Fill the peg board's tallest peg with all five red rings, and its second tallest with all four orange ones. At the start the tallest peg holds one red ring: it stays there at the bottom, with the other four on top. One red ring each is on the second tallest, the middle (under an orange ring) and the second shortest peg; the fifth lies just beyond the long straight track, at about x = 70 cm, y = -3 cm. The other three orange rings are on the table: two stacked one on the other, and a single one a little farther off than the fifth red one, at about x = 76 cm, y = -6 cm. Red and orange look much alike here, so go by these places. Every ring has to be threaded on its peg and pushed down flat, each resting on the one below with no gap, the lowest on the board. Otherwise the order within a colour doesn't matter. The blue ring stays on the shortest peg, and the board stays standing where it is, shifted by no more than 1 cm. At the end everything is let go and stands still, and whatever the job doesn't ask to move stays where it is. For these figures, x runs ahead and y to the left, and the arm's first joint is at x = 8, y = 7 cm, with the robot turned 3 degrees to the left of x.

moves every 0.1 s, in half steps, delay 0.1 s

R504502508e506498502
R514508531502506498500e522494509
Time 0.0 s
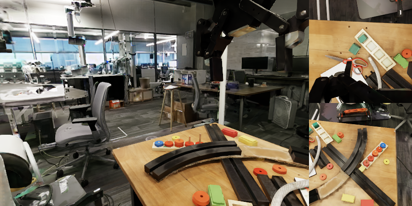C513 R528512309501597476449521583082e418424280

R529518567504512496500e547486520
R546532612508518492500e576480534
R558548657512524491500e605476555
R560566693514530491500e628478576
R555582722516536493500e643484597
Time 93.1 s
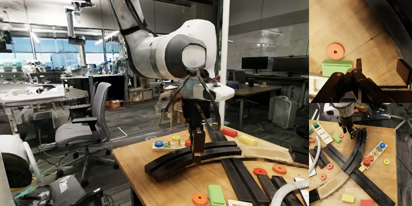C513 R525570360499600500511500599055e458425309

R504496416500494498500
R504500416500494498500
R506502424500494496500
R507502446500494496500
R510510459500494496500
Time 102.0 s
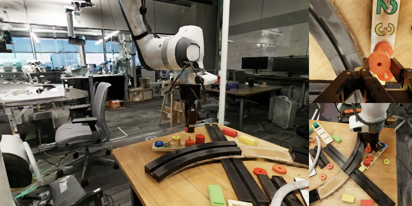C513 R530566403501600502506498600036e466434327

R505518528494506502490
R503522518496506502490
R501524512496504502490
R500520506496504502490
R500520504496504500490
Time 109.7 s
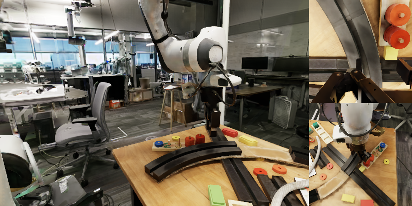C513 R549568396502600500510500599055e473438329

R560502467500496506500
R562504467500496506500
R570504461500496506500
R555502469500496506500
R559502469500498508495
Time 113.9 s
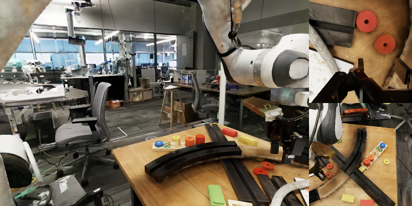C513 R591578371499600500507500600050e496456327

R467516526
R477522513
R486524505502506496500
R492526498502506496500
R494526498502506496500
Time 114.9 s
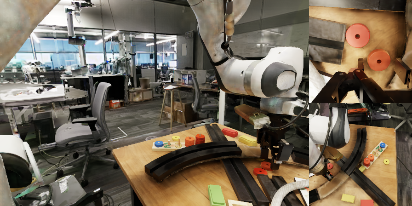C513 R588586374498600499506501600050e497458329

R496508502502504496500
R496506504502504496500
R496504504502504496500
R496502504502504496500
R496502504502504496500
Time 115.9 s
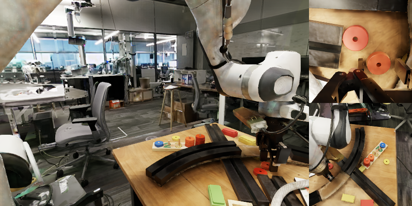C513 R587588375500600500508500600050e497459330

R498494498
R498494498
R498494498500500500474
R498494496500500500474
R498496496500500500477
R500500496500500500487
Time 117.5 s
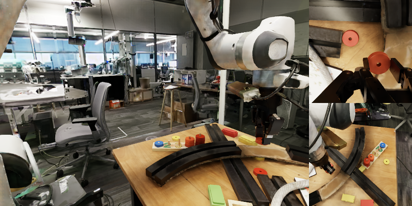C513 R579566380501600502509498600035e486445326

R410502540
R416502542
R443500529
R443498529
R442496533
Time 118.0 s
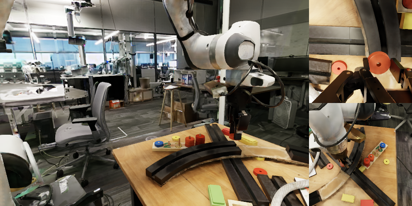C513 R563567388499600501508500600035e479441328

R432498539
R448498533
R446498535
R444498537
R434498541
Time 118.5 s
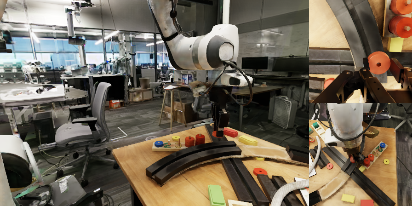C513 R551567395499600500508500600035e475438329

R450498533
R446496537
R448496537
R446498539
R459498530
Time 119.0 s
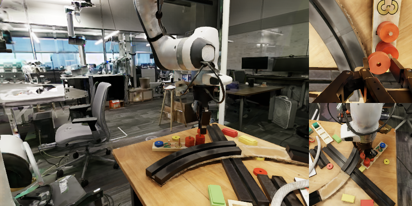C513 R539567402499600500508500600035e471437330

R465500526
R473500521
R479500519
R487508517
R495512512
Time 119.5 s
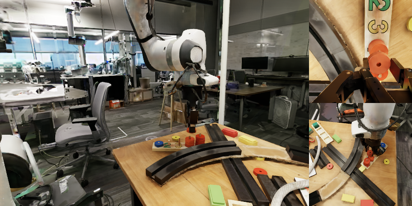C513 R531568406499600500508500600035e468436330

R500516510
R504514508
R508518510
R510522509
R511526511
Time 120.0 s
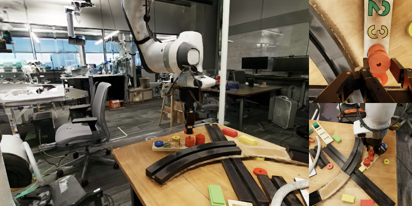C513 R529570406499600500508500600035e468436331

R513526511
R513520511
R513514513
R513510513
R513508513
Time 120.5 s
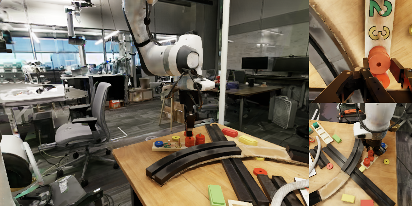C513 R529572406499600500508500600035e468437332

R513508513
R513508511
R511506511
R510504509
R508502506
R504500502
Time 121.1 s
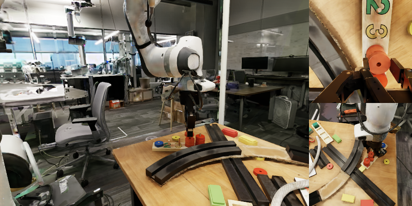C513 R530573408500600501509499600035e469438333

hold
R500498496
R500498496
R500498496
R498498496
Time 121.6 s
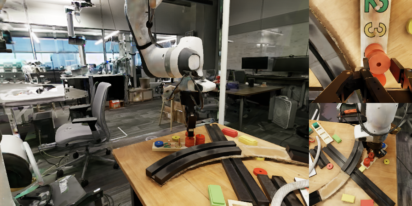C513 R531573408500600501509499600035e469438333

R498498496
R498498496
R498498496
R498498496
R498498500
hold
R498498502
hold
R500500502
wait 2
R500502500
hold
R500504500
R500504500
R500504500
R500506500
R500506500
R500506500
R500504502
R502504502
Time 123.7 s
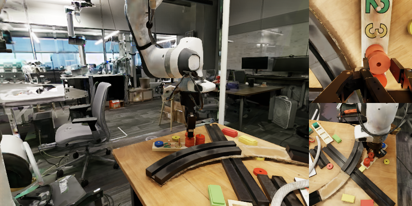C513 R531574408500600500509500600035e469439334

R502506502
R502508504
R502508504
R502508504
R502504504
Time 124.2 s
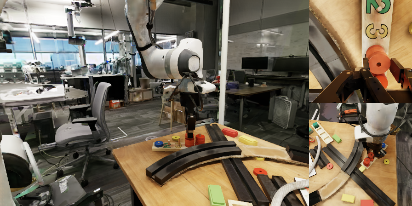C513 R530574408499600499509501600035e470439334

R502502504
R504502506
R504502506
R502502504
hold
hold
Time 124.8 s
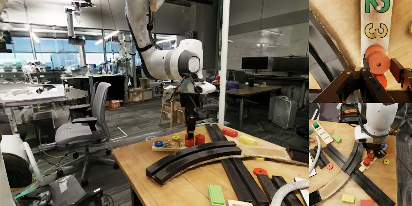C513 R531575408500600500509500600035e470439334

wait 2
R500504502
R502510502
R500510502
R500510500
R500506500
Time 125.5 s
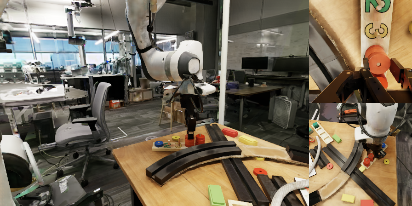C513 R531576408500600500509500600035e470440335

R500502500
R498502500500500500520
R498502500500500500520
R500500500500500500519
R498500500500500500511
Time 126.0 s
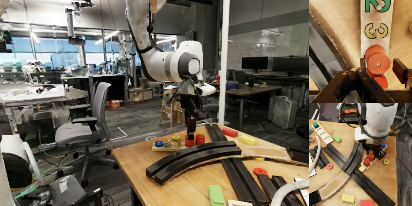C513 R531576408500600500509500600048e470440335

hold
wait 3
R498476498
R496456496
R507442482498486500500
R518432465498472502500
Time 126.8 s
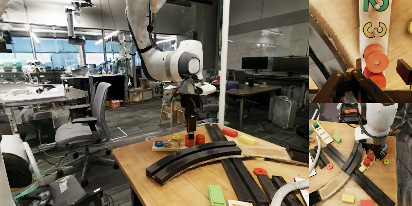C513 R532574409501600501508499600055e470439334

R532446448496458502500
R541466438496450502500
R543484434496446502500
R541494436496444502500
R537498438498442504500
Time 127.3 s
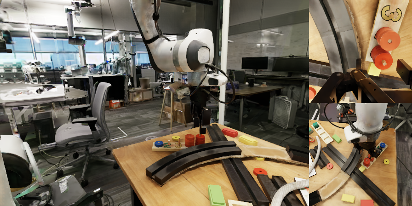C513 R540568402502600501484499599055e471437329

R535498438498442504500
R535500440498440504500
R535502440498442504500
R537502442496442502500
R537502444496442502500
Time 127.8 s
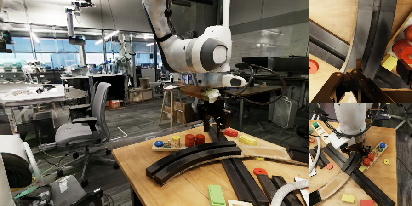C513 R550568391501600501449500586055e475437325

R539504446496440502496
R541504448498440504500
R543504448498442504500
R548504450498442504500
R550504451498442504500
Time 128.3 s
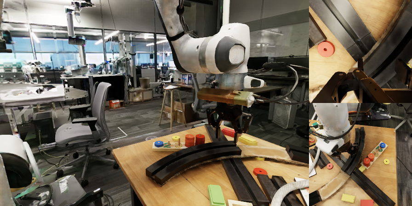C513 R559569381501600501422501563051e479437321

R550504453498442504500
R550504453498442502500
R552504453498440502500
R550508455498444502500
R546512458498448504500
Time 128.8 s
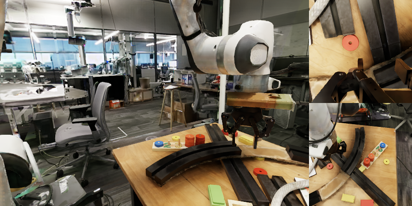C513 R568570372502600501406501533051e484439318

R533512470498462504500
R525520479498474504500
R519524487498482504500
R515526489498486504500
R514522491500488502500
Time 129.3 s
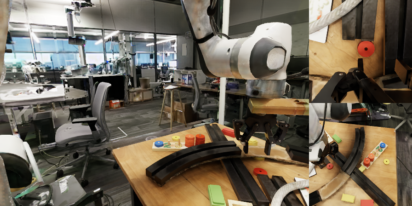C513 R573573368501600500402501519051e488442316

R514520491500490502500
R512518491500492502500
R514518493500494500500
R514518493500494500500
R514518495502494500500
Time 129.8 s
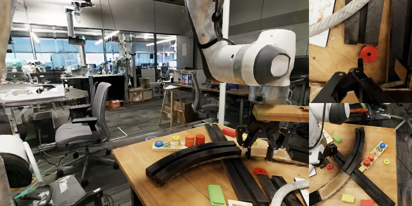C513 R574577366500600499401500517051e490444316

R512512495
R512506497
R510502500
R508500500
R506500500
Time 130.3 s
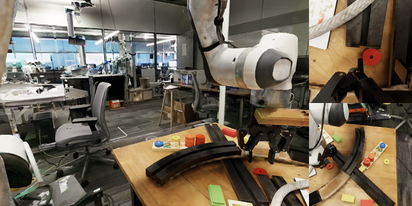C513 R575578366500600500401500517051e491445316

R506500500
R506502500
R504502500
hold
hold
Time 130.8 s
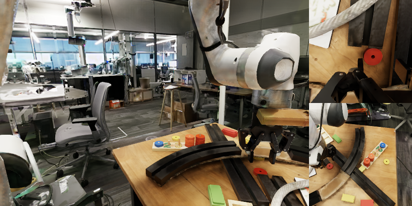C513 R575578366500600500401500515051e492445316

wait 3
R506512500
R510522502
R510524502
R510526500
R508524500
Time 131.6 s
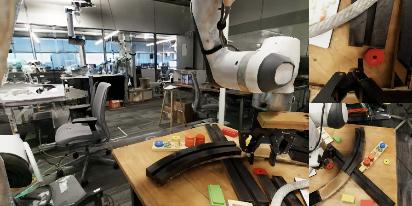C513 R576581366500600501401499515051e493447316

R506520498
R504516498
R504514498
R504512496
R504512496
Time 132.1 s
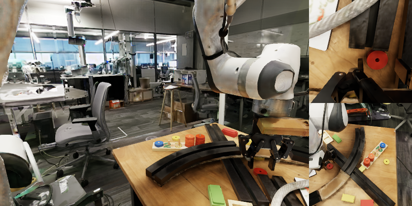C513 R576584367499600501401499515051e495449317

R504514496
R504514496
R504514496
R504510496
R504506494
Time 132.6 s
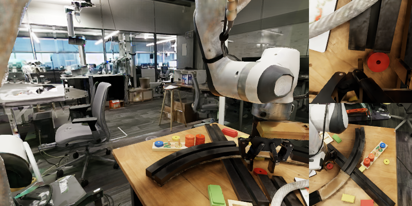C513 R577587367499600501401499515051e496450317

R504502494
R502500494
R502500494
R502500494
R502500494
R502500496
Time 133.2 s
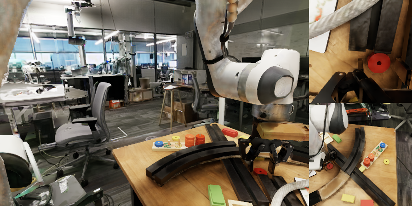C513 R577587366499600501401499514051e496450317

hold
hold
hold
hold
hold
R498500500498500500473
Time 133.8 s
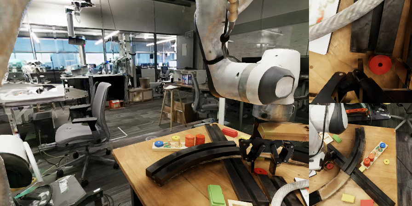C513 R577587366500600500401500514051e496450317

R500498500498500500473
R500500500500502500476
R500500500500502500486
R496486498500502500489
R494472496500502500489
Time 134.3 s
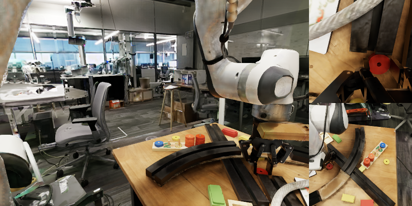C513 R577587366500600500401500514035e495450318

R492442496500500500489
R492416496
R480390501498508502490
R468376506498514504490
R453398520500528504490
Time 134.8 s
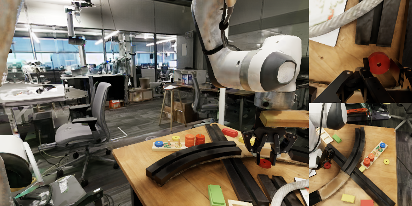C513 R579575367502600500401502517035e492446317

R440426533502540504490
R430462541502548506490
R426486542502550506490
R428496540502552506490
R432498537502554506490
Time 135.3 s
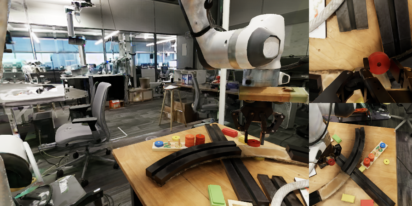C513 R572566375502600499408502540035e485440318

R438494537502554504490
R440492539502554502490
R442492539504554502490
R440492539504554502490
R442494539504554502490
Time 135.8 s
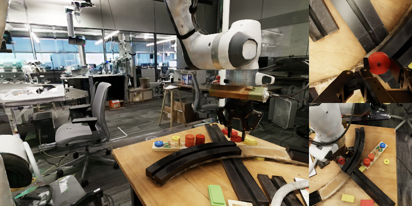C513 R564567384501600498427502568035e482440322

R442494539504554502490
R442494539504554502490
R442494539504554502490
R442494539504554502490
R442494537504554504490
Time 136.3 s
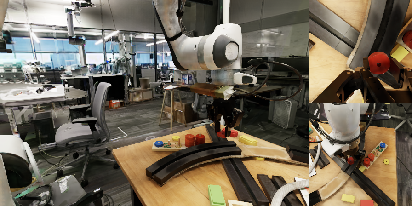C513 R556567393501600499453502588035e478439326

R442496537504554504490
R442496537504554504490
R444496537502554502490
R448496533502548502490
R457496526502540504490
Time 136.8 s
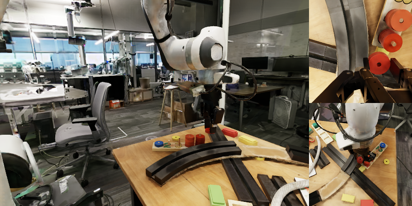C513 R547567402501600499485502599035e475439330

R465498520504532504490
R471500513504528504490
R475502511502524504490
R476504509502520504490
R478510505502514504490
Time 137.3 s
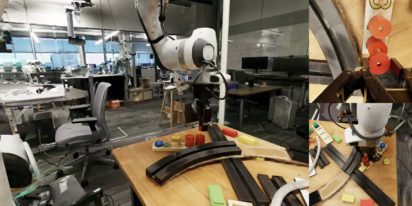C513 R543567407502600499504501600035e472439332

R482516503502510504490
R486522499502506504490
R488522499502504504490
R488518497502504504490
R488512497502502504490
